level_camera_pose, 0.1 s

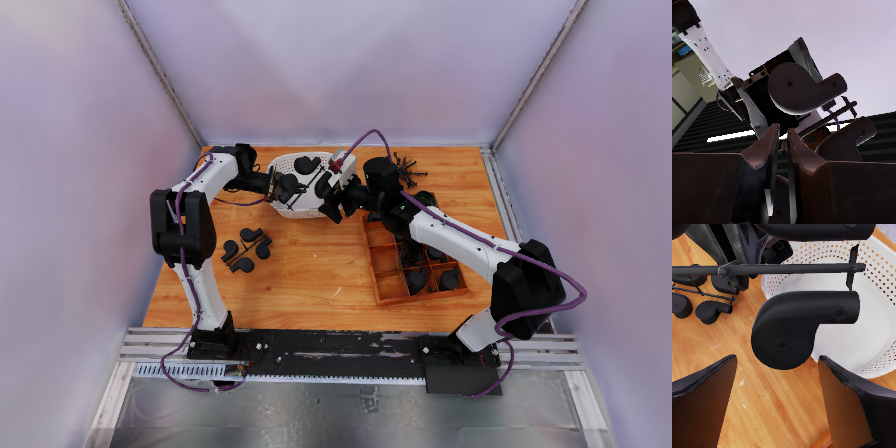R -30 631 450, -80 35 49, 53 1 85, 67. L -100 609 467, 97 21 -10, 18 -40 90, 4. Camera 853, -2 86 51, 100 2 0
R493658362420535549553501585067 L475652367597521490518460590004

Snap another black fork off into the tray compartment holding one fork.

R492653365420530552555500584068 L475652367597521490518460590000
